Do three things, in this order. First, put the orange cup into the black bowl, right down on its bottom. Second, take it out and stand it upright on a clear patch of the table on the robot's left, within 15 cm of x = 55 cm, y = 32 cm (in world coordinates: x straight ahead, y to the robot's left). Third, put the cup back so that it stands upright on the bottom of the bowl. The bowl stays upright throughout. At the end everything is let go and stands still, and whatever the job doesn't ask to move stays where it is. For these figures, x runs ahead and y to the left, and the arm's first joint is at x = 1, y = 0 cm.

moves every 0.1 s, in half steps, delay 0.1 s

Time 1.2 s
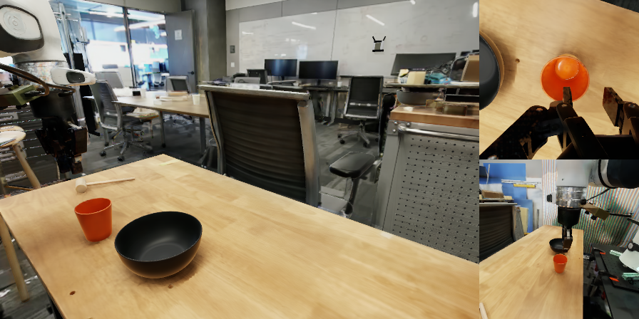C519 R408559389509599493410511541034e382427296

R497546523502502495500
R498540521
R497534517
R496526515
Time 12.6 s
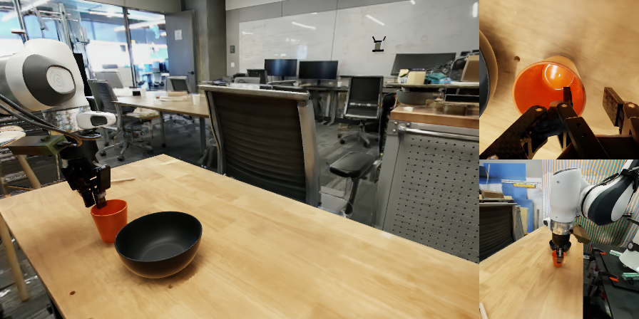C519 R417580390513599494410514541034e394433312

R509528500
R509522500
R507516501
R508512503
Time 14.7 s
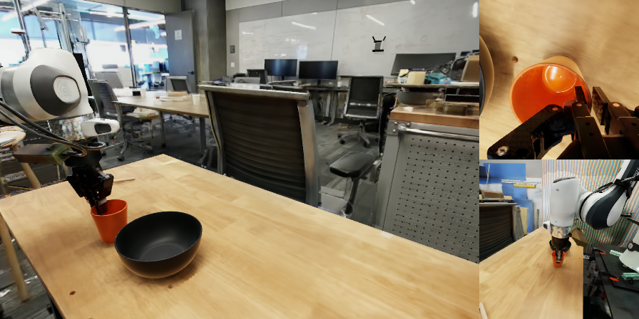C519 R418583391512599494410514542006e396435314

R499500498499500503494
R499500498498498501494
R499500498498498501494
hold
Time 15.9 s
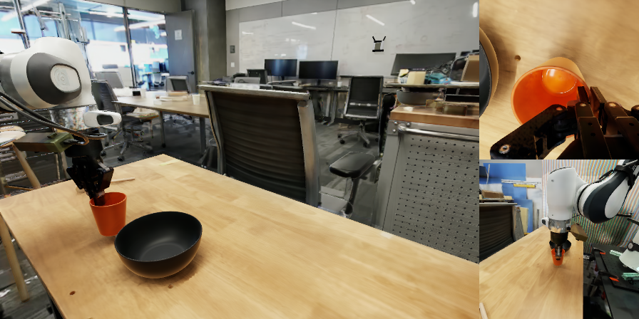C519 R419574391509599492410512541006e393432309

R572370450504500494495
R584408439504500494495
R588444433
R580468435
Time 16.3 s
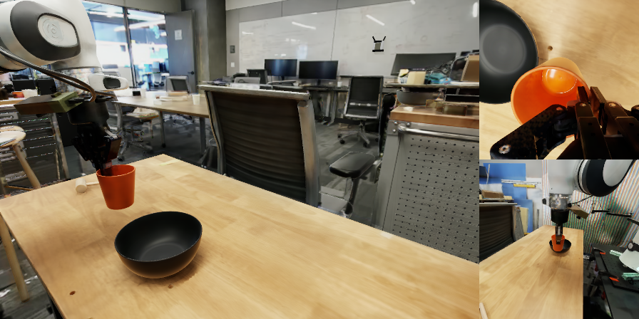C519 R430558386511599493410513541006e388428299

R576486436
R573490443
R567492449
R552490461
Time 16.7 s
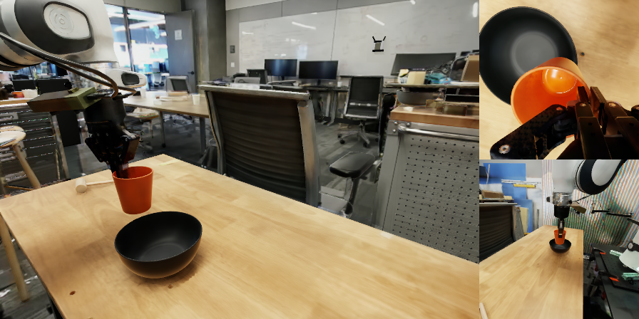C519 R442558377510599492410513541006e388427296

R541500470505500498495
R532506479507498497495
R526512484506498495495
R524514485506500495495
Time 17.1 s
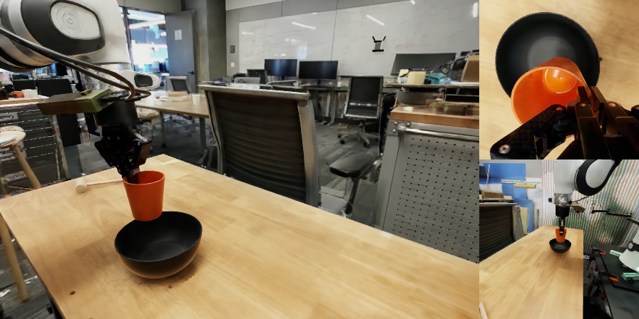C519 R447559373510599492410513541006e389427295

R521514488505500496495
R523514492505500496495
R523512494505498496495
R525512493505498496495
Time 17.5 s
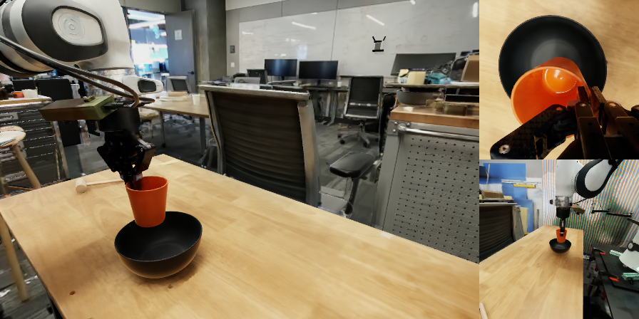C519 R449561372509599492410512542006e390427296

R525512493504498494495
R522508494504500494495
R518506496506498493495
R515502500506498493495
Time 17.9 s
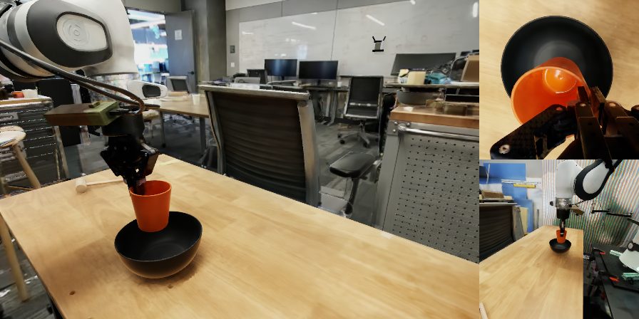C519 R450562371509599492410511542006e392428296

R514500498504498494495
R513498499504498494495
R513498499504498494495
R510498498504498494495
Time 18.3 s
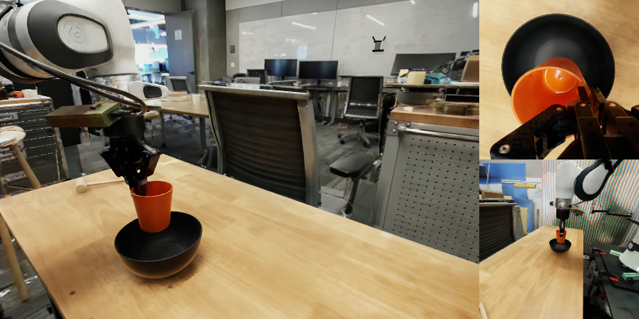C519 R452563371510599493410512542006e392428296

R505498496
hold
R497496499
R496494500
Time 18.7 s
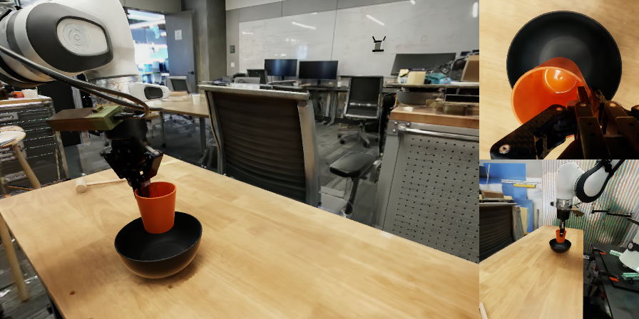C519 R453563371512599494410513541006e392428296

R496494502
R497494499
R497496499
hold
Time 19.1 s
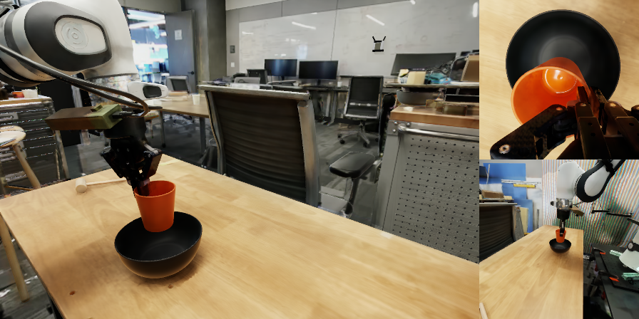C519 R452562371512599495409513540006e392428296

hold
hold
hold
hold
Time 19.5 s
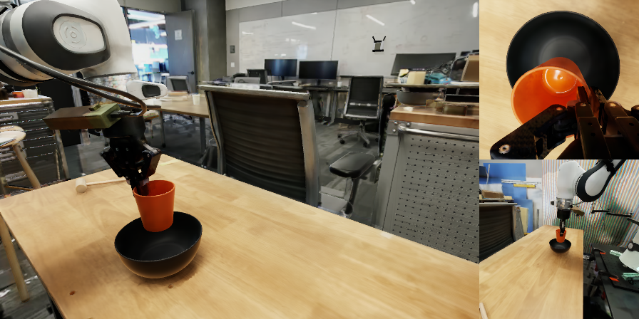C519 R452562371512599495410513541006e391427295

hold
R502530499
R501556497
R502574499498502501495
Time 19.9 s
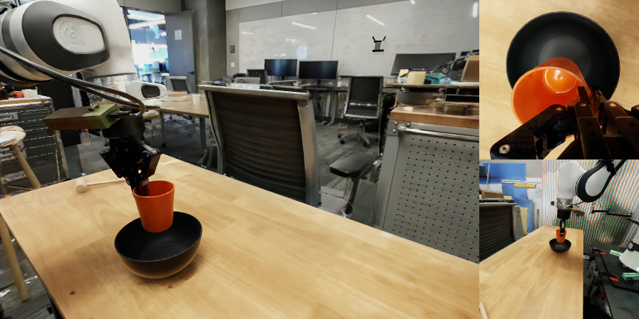C519 R452564370513599494410514541006e392428297

R502580504
R503574507
R506564508
R507552510
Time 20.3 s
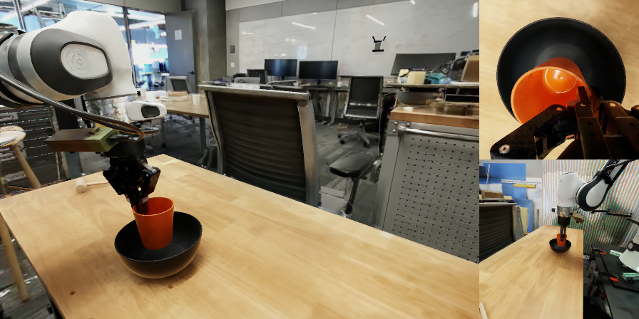C519 R451573369512599493410514542006e396430300

R507542510
R507536510
R508532512
R508532512
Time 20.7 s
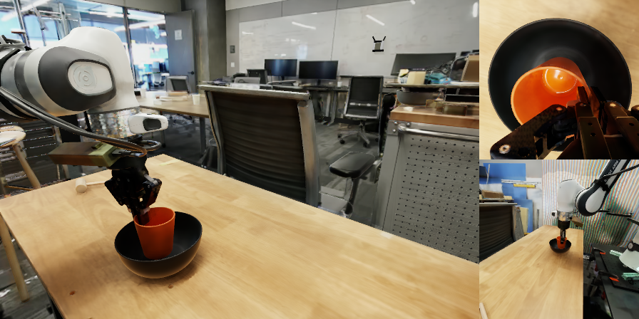C519 R451577369512599493410514542006e399431303

R508532512
R506528513
R506524513
R508518512
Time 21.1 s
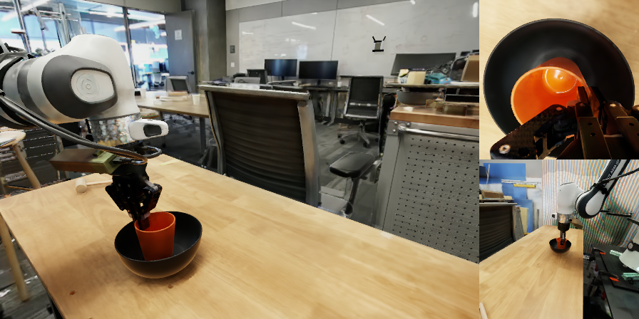C519 R451580369512599493410514542006e400432304

R508514512
R508512512
R508512512
R508512512
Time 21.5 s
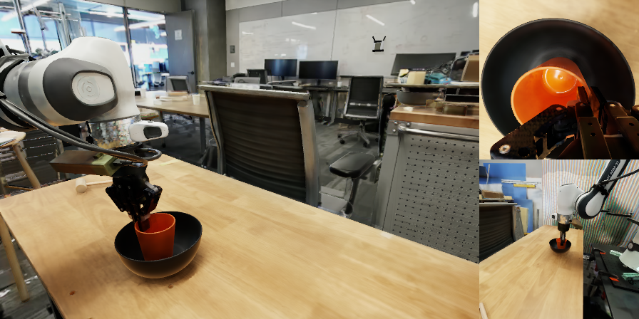C519 R451581369512599493410514542006e401432305

R507510510
R505506506
hold
hold
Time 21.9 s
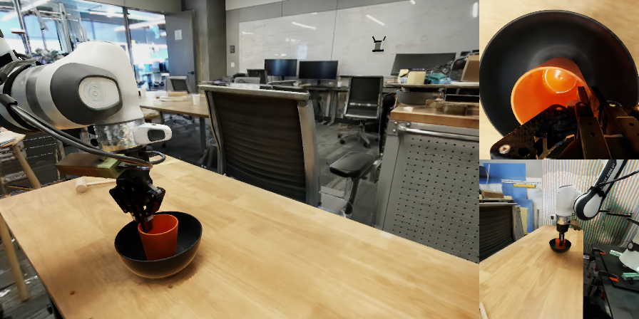C519 R453582370512599494410513542006e403433306

hold
R498498496
R498498496
R498498496
R498498496
R498498496
R498498496
R498498496
R498498496500500500529
R498498496500500500529
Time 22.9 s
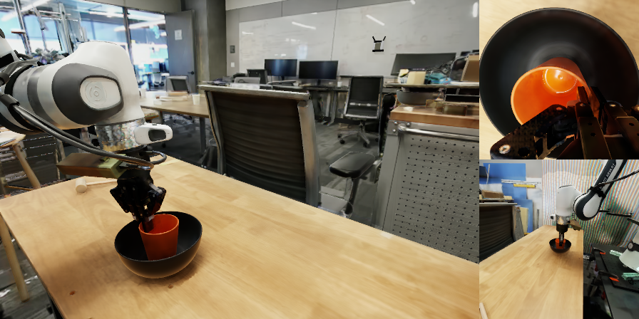C519 R453582371512599494410513542007e403433307

R498498496500500500526
R497498497500500500517
R497498497500500500508
R498498496
